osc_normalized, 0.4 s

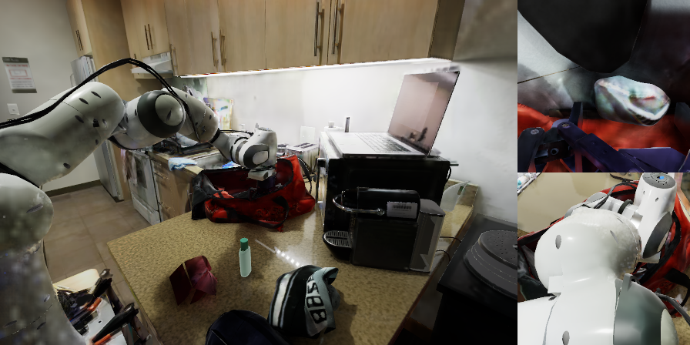R 753 183 26, 5 8 -100, 88 -47 0, 88. Camera 93 -515 530, 63 70 -33, 74 -67 -2

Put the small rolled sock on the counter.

[0.000, -0.001, -0.005, 0.000, 0.000, 0.000, -1.00]
